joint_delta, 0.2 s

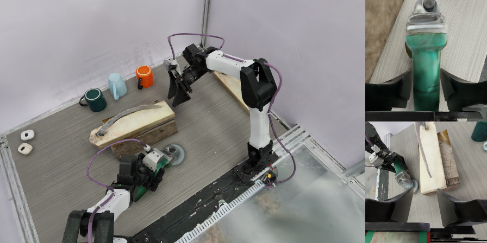R joints 4 110 89 -52 -66 -50, 378 -134 183, 6 92 -38, 93 -19 -33, 62. L joints -37 78 23 11 26 23, 198 73 38, 24 -74 -63, -95 -32 1, 62. Camera -163 177 969, 45 -31 -84, -56 -83 0

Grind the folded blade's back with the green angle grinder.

R522416416620544424511 L506546478525549509458
